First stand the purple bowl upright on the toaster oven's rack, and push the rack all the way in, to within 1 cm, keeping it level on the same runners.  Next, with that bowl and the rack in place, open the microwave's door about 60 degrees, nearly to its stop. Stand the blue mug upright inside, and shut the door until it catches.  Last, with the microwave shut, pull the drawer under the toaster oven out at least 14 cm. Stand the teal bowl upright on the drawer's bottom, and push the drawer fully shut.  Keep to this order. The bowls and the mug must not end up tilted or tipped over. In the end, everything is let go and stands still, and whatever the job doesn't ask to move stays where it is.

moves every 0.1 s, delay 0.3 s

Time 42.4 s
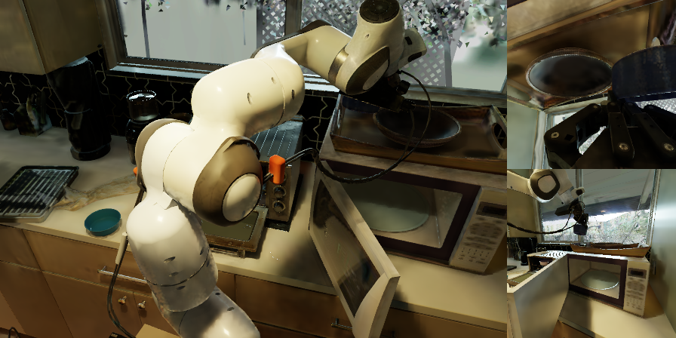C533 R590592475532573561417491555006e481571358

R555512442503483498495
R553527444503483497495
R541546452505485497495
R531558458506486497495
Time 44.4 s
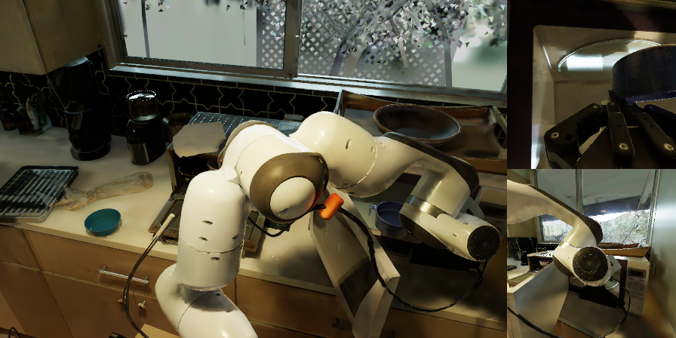C533 R615670450506553585401490513006e508578372

R521498500499504499495
R519496498500504499495
R518496498499503499495
R516497498499503499495
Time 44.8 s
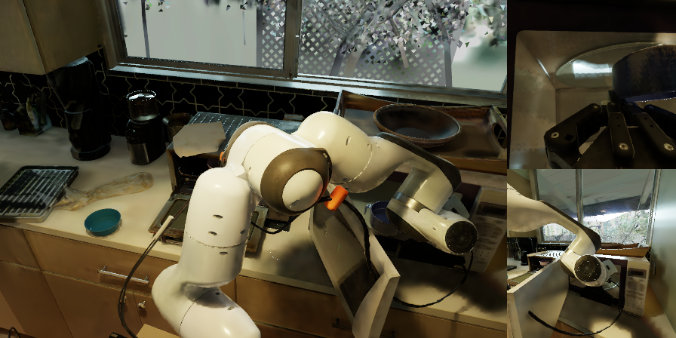C533 R615676457509554584402490518006e510581378

R514498498
R510500499
R506502500
R502502501
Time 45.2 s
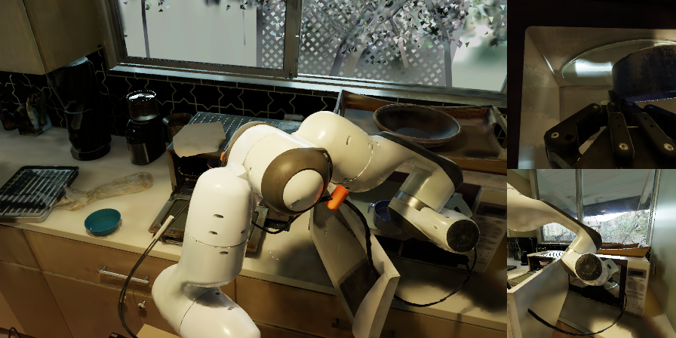C533 R618675457512554583402491519006e511581378

R499501502
R498500502
R498499501
R498499499
